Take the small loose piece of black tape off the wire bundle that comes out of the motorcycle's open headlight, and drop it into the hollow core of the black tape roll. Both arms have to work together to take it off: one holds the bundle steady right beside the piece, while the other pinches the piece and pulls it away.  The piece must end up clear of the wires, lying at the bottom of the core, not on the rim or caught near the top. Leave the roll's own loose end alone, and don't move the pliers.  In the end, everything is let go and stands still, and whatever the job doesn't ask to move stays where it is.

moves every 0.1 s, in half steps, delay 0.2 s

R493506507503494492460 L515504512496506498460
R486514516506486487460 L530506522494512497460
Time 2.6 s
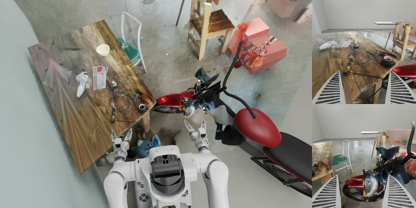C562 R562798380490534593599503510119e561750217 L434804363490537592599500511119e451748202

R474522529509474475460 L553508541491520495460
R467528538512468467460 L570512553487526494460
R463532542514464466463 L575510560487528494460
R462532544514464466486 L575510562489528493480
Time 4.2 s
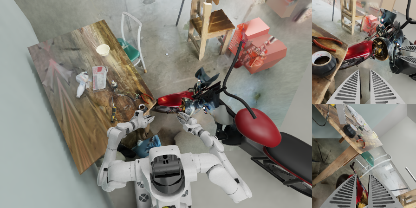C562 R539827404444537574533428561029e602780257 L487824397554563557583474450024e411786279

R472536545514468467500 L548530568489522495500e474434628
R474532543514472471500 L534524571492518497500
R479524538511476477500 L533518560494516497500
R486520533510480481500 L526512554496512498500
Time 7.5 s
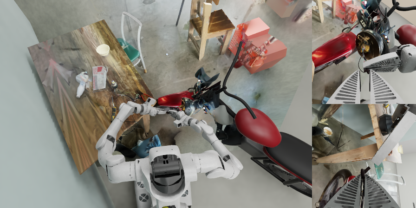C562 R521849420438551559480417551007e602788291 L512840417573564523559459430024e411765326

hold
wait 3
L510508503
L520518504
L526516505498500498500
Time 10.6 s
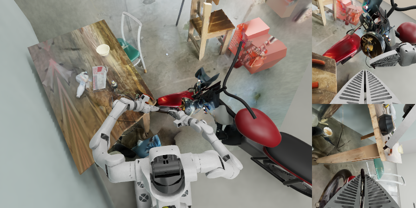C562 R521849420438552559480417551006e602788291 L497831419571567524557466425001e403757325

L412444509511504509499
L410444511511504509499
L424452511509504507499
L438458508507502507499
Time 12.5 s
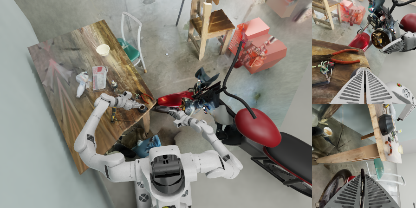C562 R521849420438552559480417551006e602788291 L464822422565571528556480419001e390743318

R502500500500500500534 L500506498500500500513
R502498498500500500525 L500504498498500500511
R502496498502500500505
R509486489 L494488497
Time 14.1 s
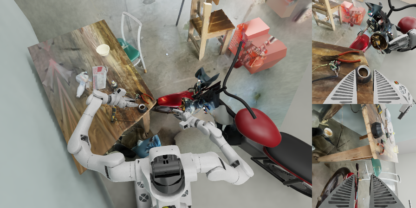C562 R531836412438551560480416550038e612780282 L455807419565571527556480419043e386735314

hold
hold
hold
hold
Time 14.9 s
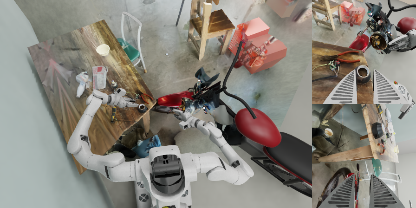C562 R531836412438551560480416551038e612780281 L456807418565571527556480419043e386735314

hold
hold
hold
hold
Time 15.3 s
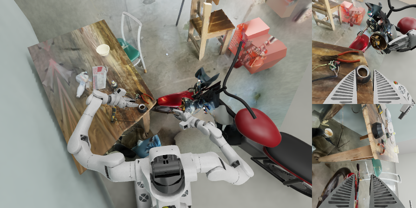C562 R531836412438551560480416551038e612780281 L456807418565571527556480419043e386735314

done
